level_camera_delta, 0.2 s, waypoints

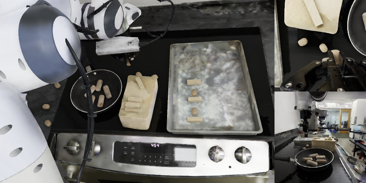R -164 750 691, 3 100 0, -100 3 5, 15. Camera 872, -14 80 59, 99 17 0

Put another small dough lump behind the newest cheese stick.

R583500488500499503486
